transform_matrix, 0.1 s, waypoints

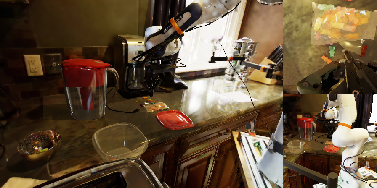R 562 -202 72, -3 -1 -100, 65 76 -2, 0. Camera 345 594 409, 30 -88 -38, -94 -34 4
matrix: -0.763 0.646 -0.026 0.562 0.646 0.763 -0.007 -0.202 0.015 -0.022 -1.000 0.072; gripper: 0.000

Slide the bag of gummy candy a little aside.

matrix: -0.747 0.665 0.000 0.567 0.665 0.747 -0.004 -0.209 -0.003 -0.003 -1.000 0.063
